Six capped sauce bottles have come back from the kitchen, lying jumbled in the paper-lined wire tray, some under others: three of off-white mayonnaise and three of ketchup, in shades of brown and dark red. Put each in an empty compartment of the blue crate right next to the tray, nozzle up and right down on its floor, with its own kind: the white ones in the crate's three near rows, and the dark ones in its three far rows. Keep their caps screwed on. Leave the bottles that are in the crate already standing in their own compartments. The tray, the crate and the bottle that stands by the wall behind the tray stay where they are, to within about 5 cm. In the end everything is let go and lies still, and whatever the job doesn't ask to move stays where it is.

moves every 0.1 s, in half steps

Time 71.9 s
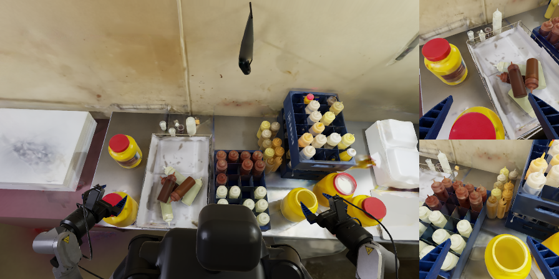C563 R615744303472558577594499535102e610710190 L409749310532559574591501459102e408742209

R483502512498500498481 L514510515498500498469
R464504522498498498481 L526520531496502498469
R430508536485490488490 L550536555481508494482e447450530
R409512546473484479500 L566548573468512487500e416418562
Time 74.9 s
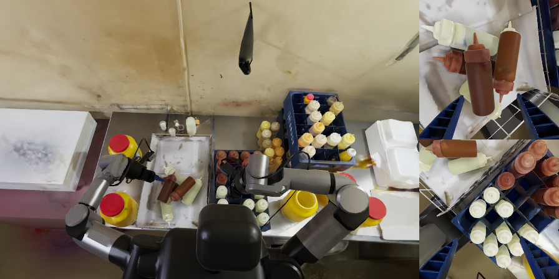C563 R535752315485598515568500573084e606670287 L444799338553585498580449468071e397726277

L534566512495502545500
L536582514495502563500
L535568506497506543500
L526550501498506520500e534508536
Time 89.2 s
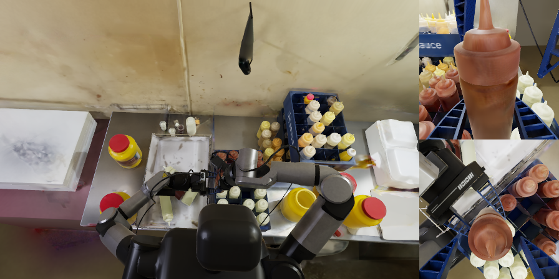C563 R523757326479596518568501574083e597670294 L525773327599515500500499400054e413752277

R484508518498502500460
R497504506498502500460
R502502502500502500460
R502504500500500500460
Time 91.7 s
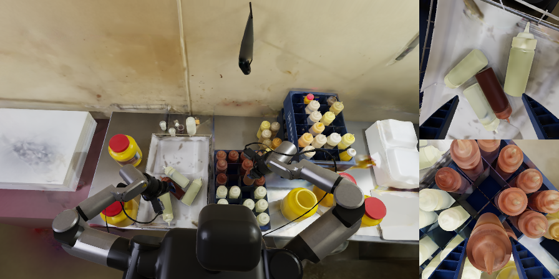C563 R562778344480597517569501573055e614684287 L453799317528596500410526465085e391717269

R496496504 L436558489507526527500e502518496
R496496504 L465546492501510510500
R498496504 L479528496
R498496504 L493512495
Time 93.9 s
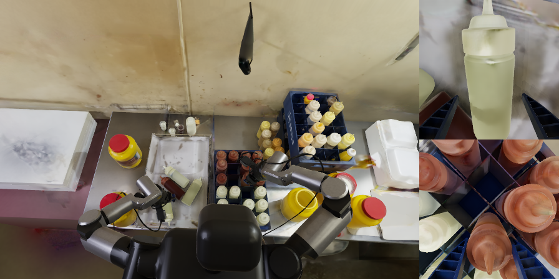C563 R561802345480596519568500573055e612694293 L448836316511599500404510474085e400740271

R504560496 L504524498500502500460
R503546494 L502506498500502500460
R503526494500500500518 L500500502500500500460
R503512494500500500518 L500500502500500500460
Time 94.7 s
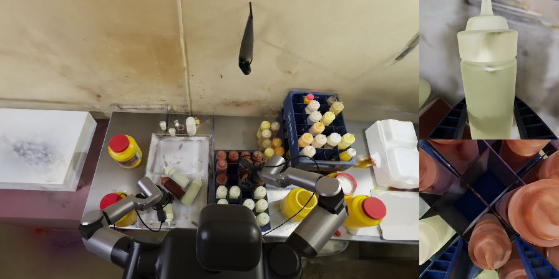C563 R561808345479596520568499573071e610698294 L449838316511599500404510475054e401741271

R503506492
R504504496
R502502498
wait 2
R502476500 L499476506
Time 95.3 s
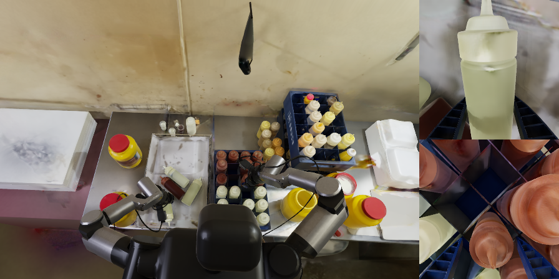C563 R562809344480596519568500573071e611698294 L449837315511599499404510474054e400740271

R500454500 L499454510
R495412507 L505414526501488488490
R495384507 L509388529499478474490
R488368503502500500500 L528380535493462458490
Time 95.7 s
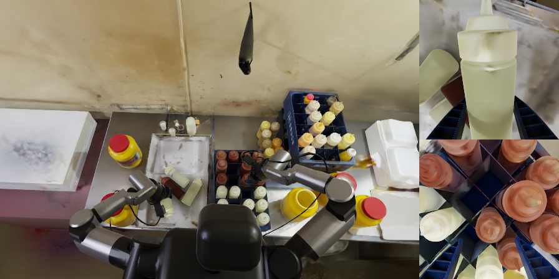C563 R562791343480596518569501573071e613689290 L451819319525597498410522462054e396732270

R479366494 L553384528486450443490
R454378471502498498513 L581400525479448438490
R438394449500498496513 L593418522473450439490e506536479
R422414428498494498507 L612432516467456437490e523566487
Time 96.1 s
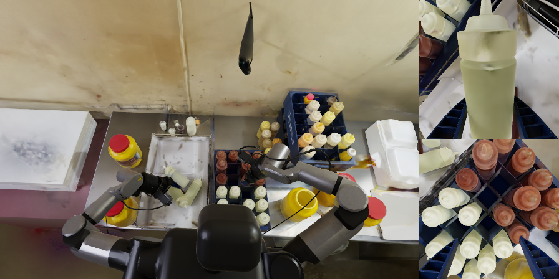C563 R553769334483597516570501572083e613678286 L470799323565576499447545428054e395733266

R419426424500496498500 L618440513461458436490
R421434422500496496500 L624444510457464436490
R421438426500494496500 L624448510453470437490
R440452446502494498500 L626448510449476435490
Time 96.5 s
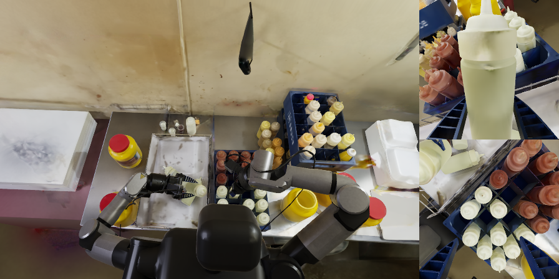C563 R538756319485598514569501572083e607671287 L495787325592538500487531406054e404748266

R458466462 L626448508447482436490e589592502
R480484480 L622448509454490445490e593580508
R491494495 L614448509460494452490
L587460506477498470490
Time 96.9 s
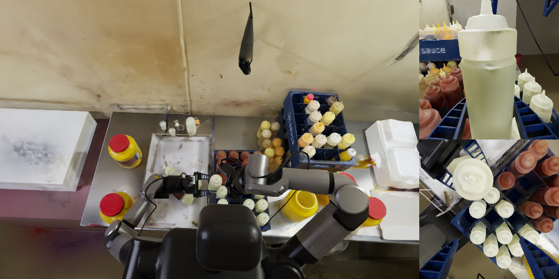C563 R535753315485598514568500573083e605668287 L519777326600502500500501400054e420762268

L563474503491500489490
L529486505
L510492499
hold
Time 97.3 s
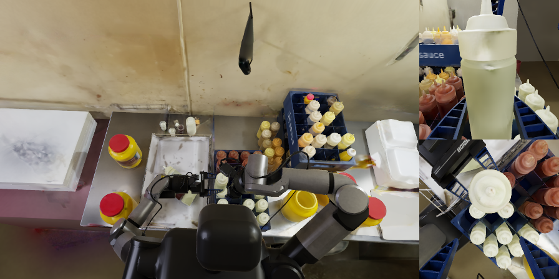C563 R534753315485598514568500573083e605668287 L524775327600500501501499400054e424764269

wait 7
R487506513
R477510527498500500500
R460518543
R448526554496500502500
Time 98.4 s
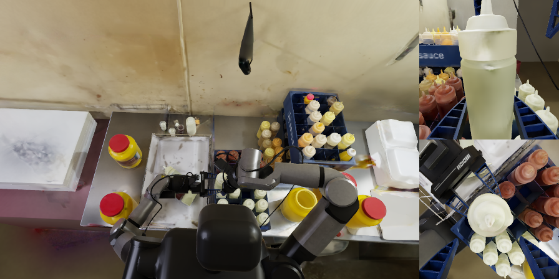C563 R528755322484598514568500574083e598669292 L525775327600499500500499400054e424764269

R455522543
R469518532
R484510516500502500460
R496506504500502500460
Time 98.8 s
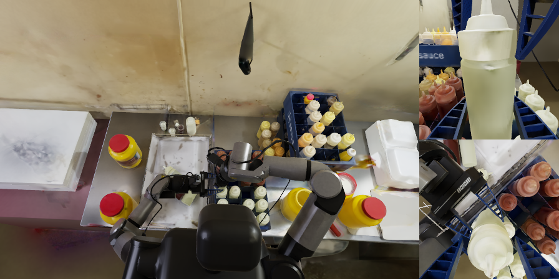C563 R522758327484598513568501573062e592671297 L525775327600499500500499400054e424764269

R502504502500500500460
R502504500500500500460
R500502500500500500460
R500502500498500500460
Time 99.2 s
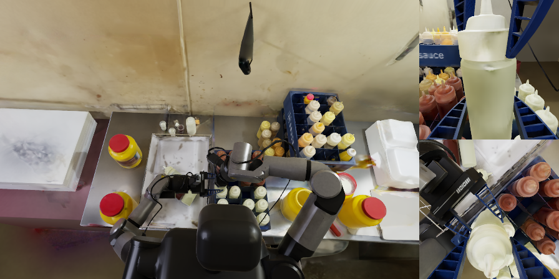C563 R522758327484598514568501573055e592671297 L525775327600499500500499400054e424764269

L500498500500500498533
L500498500500500498533
R520500500 L478498500500500500526
R540496502 L454500499500500502507
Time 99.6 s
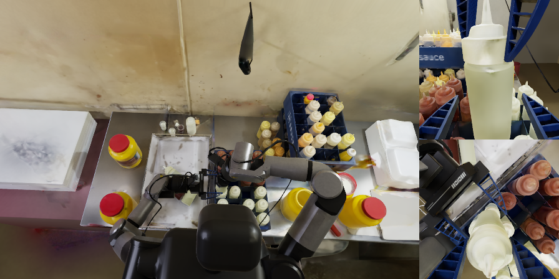C563 R525758327484598513568502574055e595672296 L522774327600498500500499400085e422762270

R575494502 L420508509481498528500
R599494503 L403514515461498551500
R615494503502502500490 L409530532455494567500
R619494503 L424550543448488578500
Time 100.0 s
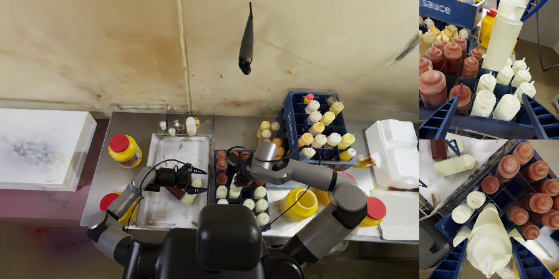C563 R545757328484598514567501574055e609673287 L504779331593536499512468406085e407746276

R613520502 L435556549453478580490e483400580
R603546503 L441562553457472581490e517420585
R560578497 L442574537459464583494
R522596498 L438578525465460584500
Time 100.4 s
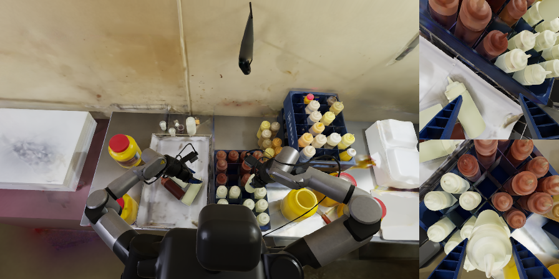C563 R561768329484598515568500573055e618678278 L492793340559581497555458428076e409730292

R501580490 L442580488473456580500
R501556492 L456572467480456575500
R498526498 L469556457489474547500
R498508498 L484538464498492520500
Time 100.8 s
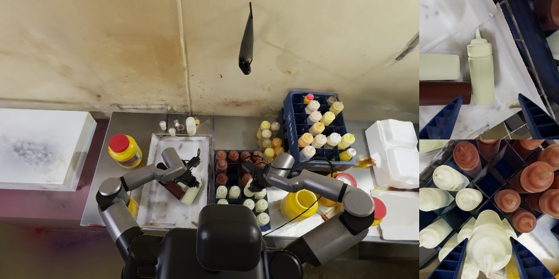C563 R562778328484598514568501573055e618681281 L484806334521598497585480451076e417726300

L486522479499496510500
L491510491e500492504
L496502500e500490504
L494502501
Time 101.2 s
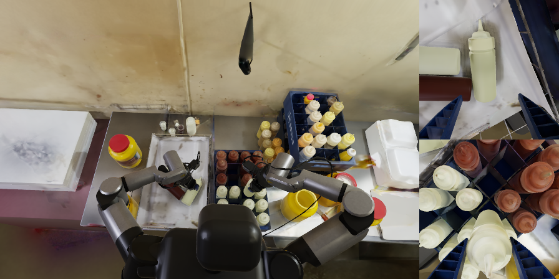C563 R562778328484598514568501573055e618681281 L483807332518598496586482452076e417726300

L494502501
L496502500
L496502500
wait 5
R502516500 L502524500498500502500
R502530500 L502548498498500504500
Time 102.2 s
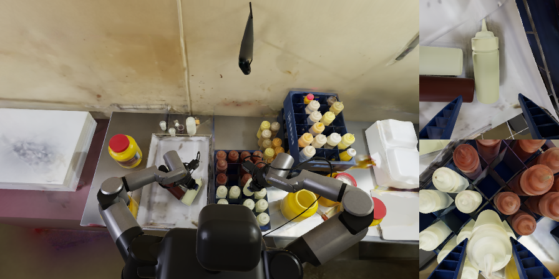C563 R561779329484598515568500574055e618682282 L482811333516599496586484452076e419727301

R504542496500502500490 L507576491499502508500
R502544496 L509592491499500512500
R501550492 L511580489497500508500
R501558494 L509560491
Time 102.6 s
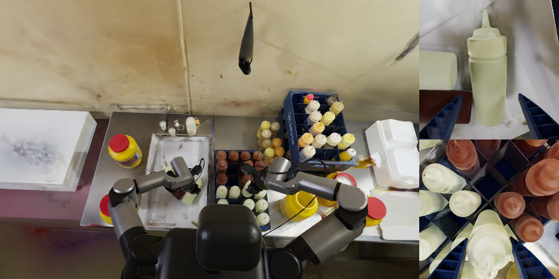C563 R561789329483597516568500573055e617686284 L483827332510599496587489452076e425735301

R504566496 L508548495
R503570494 L507546493
R503570494 L507542493
R503570494 L506540495
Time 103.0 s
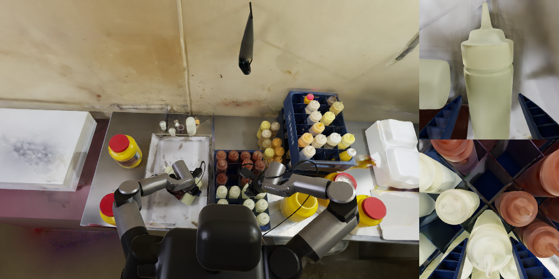C563 R561802329483597516568500573055e615692289 L484836331510599496587489452076e428739301

R503556492 L506522495500500500460
R505544491 L504508496500500500460
R504522496500500498517 L506500497500500500460
R504508496500500498517 L506500497500500500460
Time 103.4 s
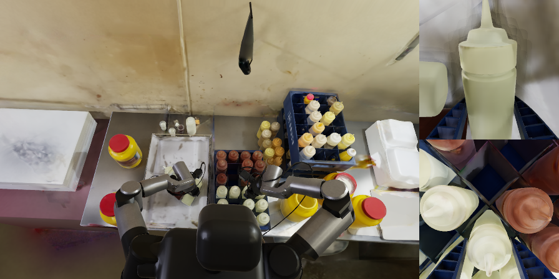C563 R561809329484597515568500573057e614696291 L484838331509599496587490452055e429740300

R502502498500500500514 L506500497500502500460
R502502496 L506500497500502500460
R502502496 L504500498
R502502496 L504500498
R502502496 L504500498
R502502496 L504500498
